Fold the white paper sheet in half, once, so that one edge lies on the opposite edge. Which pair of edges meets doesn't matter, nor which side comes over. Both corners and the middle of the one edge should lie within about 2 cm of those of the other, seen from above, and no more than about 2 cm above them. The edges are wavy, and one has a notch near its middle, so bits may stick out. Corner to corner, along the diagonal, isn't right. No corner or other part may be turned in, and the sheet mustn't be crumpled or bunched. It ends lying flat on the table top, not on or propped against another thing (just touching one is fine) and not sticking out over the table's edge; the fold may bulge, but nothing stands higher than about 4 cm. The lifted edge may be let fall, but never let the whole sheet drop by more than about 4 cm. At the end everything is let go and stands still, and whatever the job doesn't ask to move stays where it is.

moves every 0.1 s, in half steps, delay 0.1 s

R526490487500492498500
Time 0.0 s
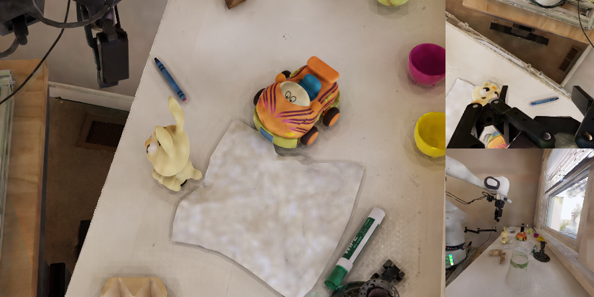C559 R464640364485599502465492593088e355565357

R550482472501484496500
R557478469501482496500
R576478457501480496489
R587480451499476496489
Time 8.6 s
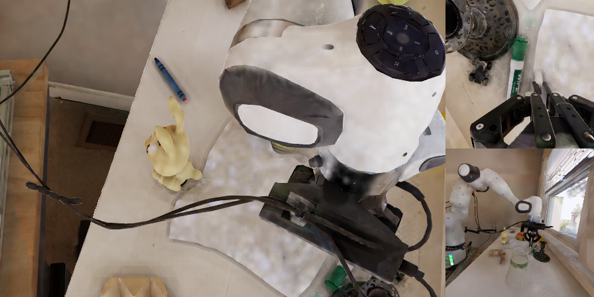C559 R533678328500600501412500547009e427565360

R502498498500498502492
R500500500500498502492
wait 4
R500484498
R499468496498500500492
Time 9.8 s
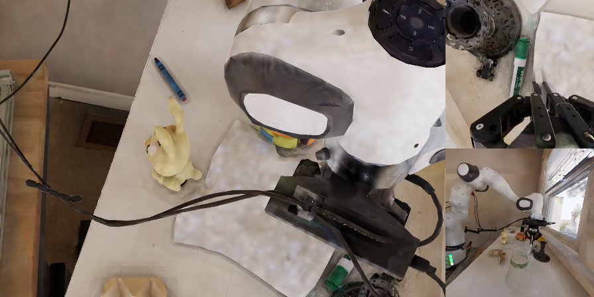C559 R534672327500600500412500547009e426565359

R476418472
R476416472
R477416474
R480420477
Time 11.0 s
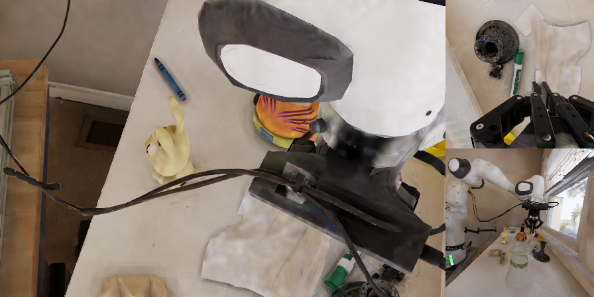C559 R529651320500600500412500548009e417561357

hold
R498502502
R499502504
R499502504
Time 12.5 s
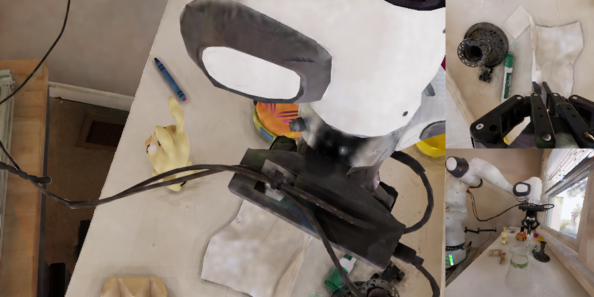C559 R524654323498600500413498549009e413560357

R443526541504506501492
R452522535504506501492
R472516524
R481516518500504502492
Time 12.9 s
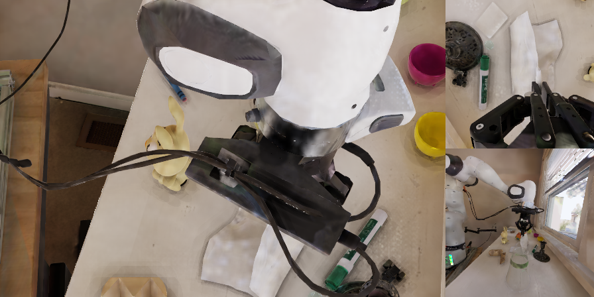C559 R514658328495600503413494550009e406559357

R486514515501504504492
R490514514503504504492
R492514512503504506492
R492512512503504506492
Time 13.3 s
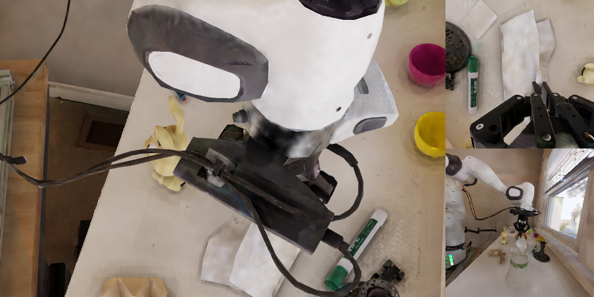C559 R511660330493600504413492549009e405558357

R492512514503504506492
R491512516505506507492
R493510516505506507492
R498506513505506505492
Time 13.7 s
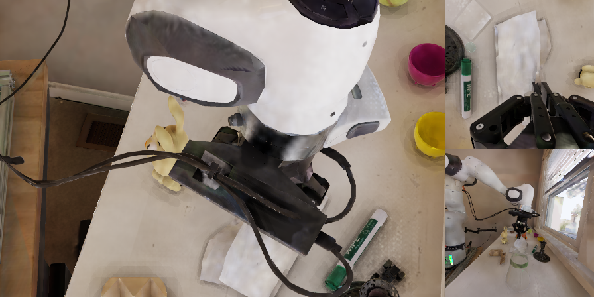C559 R509662331491599504413490549009e405558357

R502502512505506503492
R506502511505506503492
R506500511505506503492
R506500511505506503492
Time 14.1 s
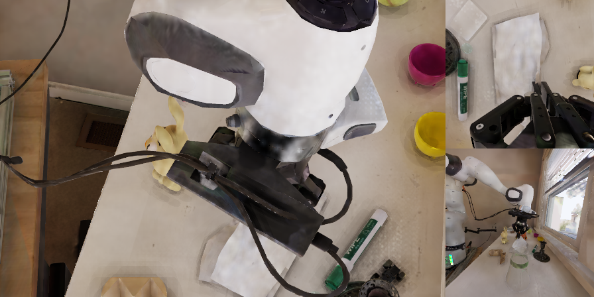C559 R508663331490599505414489549009e405558357

R508500509502504502492
R509498504
R508498501
R506498497
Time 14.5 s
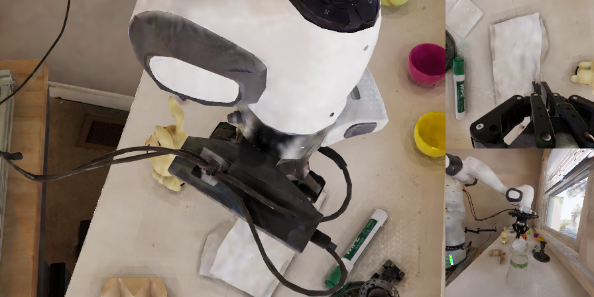C559 R509663333489599506414487550009e406558357

R503498495
R501500496
hold
hold
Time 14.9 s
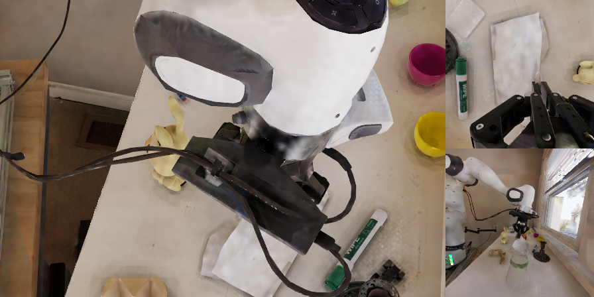C559 R510663332489599506415487551009e407559357

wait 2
R488510500505500505492
R477520498508500513492
R481520497508500511492
R487524494506498511492
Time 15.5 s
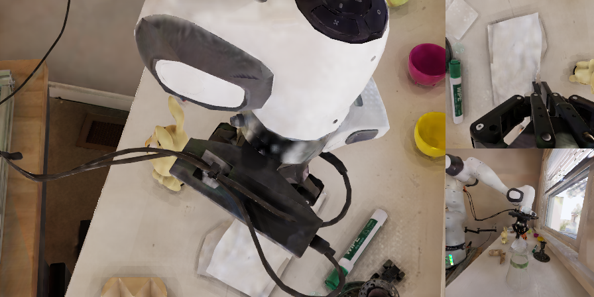C559 R507664333486599509416483552009e407559357

R491526496506496511492
R493524495506496511492
R495520495505496507492
R499518494505498505492
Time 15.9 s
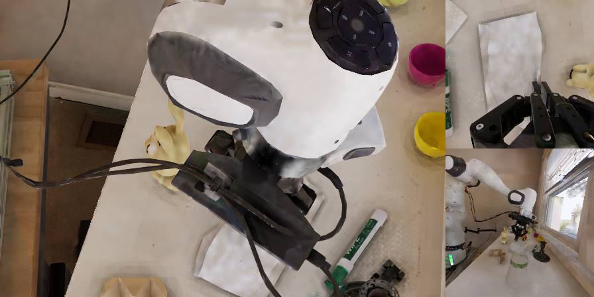C559 R505668333480597511417477551009e411559357

R499516494505498505492
R497518494505498505492
R497518494505496505492
R499516494505496503492
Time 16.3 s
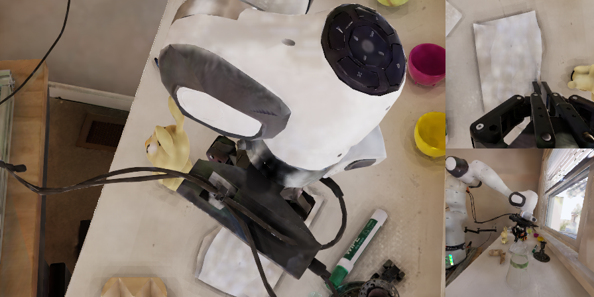C559 R505670333477596513418474551009e414560357

R501510494
R501504492
R501500492
R501498492
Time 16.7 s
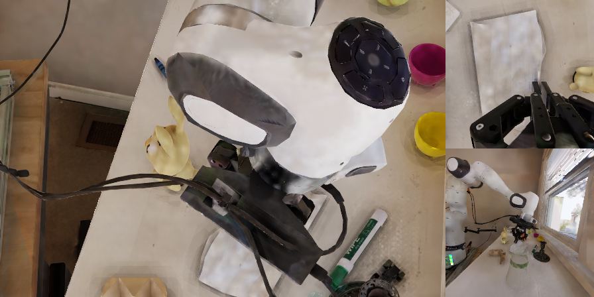C559 R505672333476596514418472550009e415561357

R499498494
hold
hold
hold
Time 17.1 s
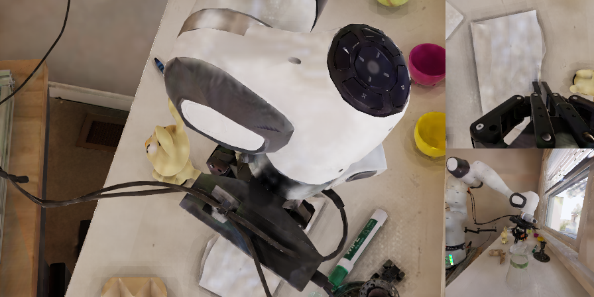C559 R505672332476596515417472549009e416561357

R501502504
hold
hold
hold
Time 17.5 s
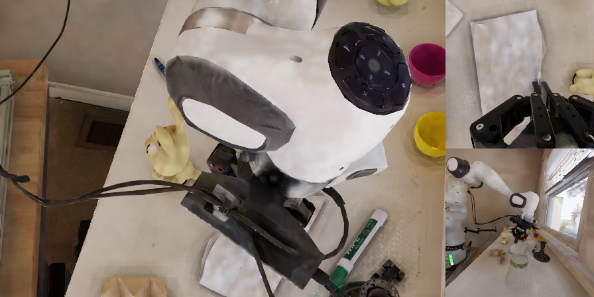C559 R505672333476596515417472549009e416561357

hold
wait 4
R500500500498502500518
R500500500498502500518
R500500500498502500517
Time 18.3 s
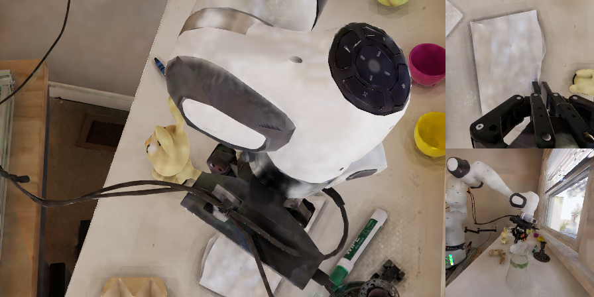C559 R505672333476596515417472549014e416561357

R500500500498502500508
hold
hold
hold
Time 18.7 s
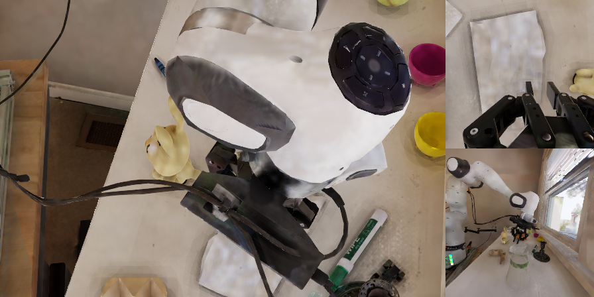C559 R505672333476596515418472549027e416561357

hold
hold
hold
hold
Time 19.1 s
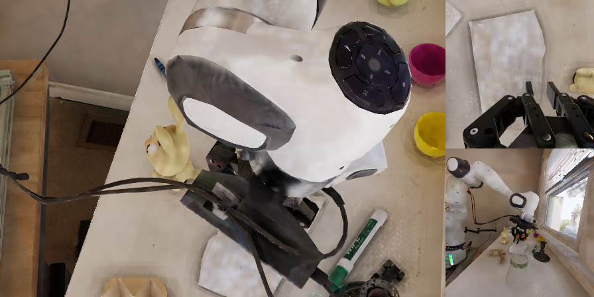C559 R505672333476596515418472550027e416561357

R507472493
R514446489
R521418490500498498510
R523400494497498496510
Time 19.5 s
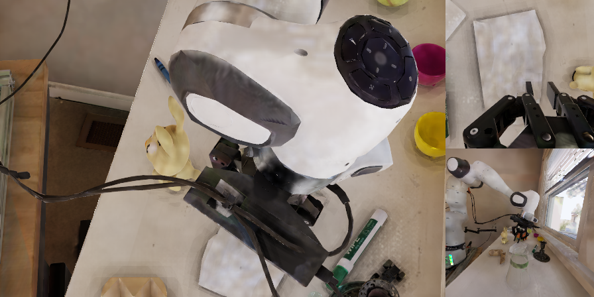C559 R507669333477596515418472550028e415561357

R524388498494498491516
R525380503490500488509
R528376517484500479518
R529374527481498473512
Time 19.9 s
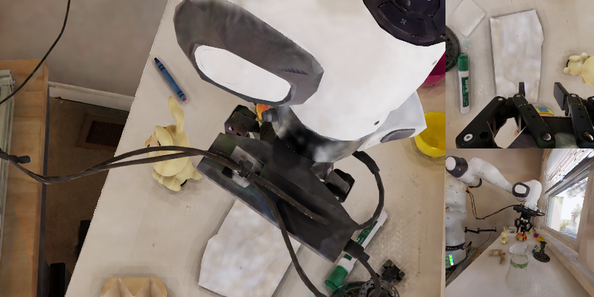C559 R512654332482598512416479551047e412560357

R517410525486498478509
R505446517491498485500
R498480502495500493500
R497502494
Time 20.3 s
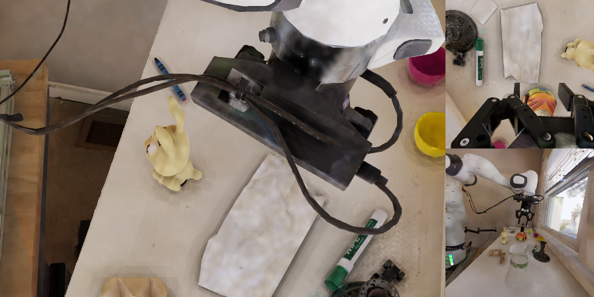C559 R516639336492599506415490551058e405558357

R497510494
R497510494
R499506496
hold
